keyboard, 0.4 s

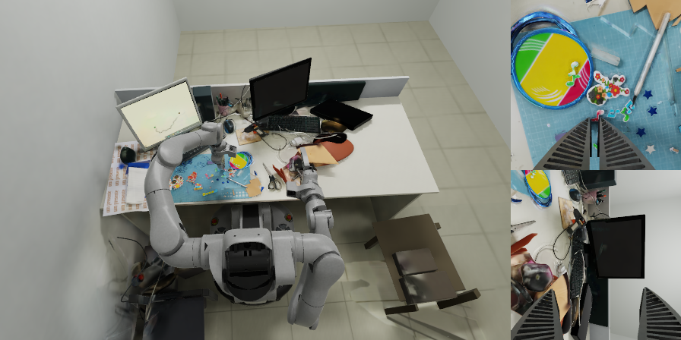R 191 1023 636, -6 33 94, -3 -94 33, 119. L -203 1290 762, 0 100 0, -14 0 -99, 9. Camera 1308, -1 87 50, 100 2 0

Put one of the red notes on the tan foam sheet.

R> x1 L> d5 r14 s3 x2
